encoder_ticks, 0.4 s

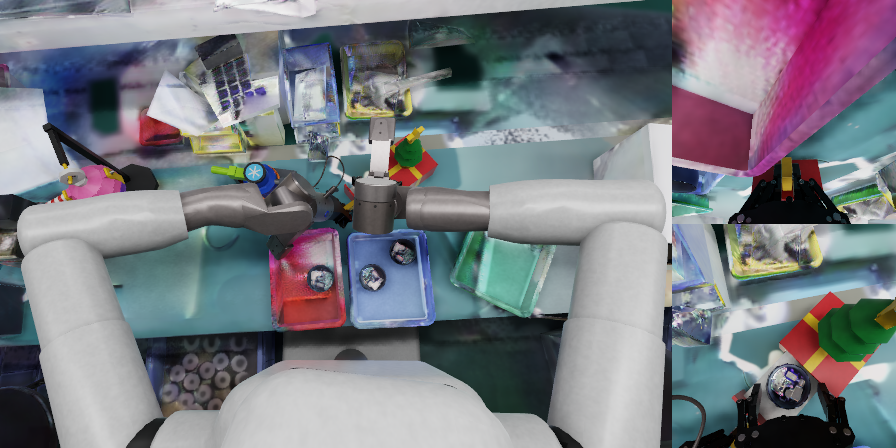R joints 81 23 -108 -101 135 -6 -75, 451 -60 78, 50 -7 -86, -12 -99 1, 70. L joints -80 32 107 -101 81 -41 -23, 398 14 39, 25 -33 -91, 79 61 0, 12. Camera 138 3 855, 27 4 -96, 1 -100 -4
2973,2315,818,896,3589,1980,1192,70,1141,2417,3270,898,2970,1579,1781,12

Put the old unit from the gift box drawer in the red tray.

2962,2315,811,912,3581,1986,1215,70,1141,2420,3276,898,2965,1568,1780,0
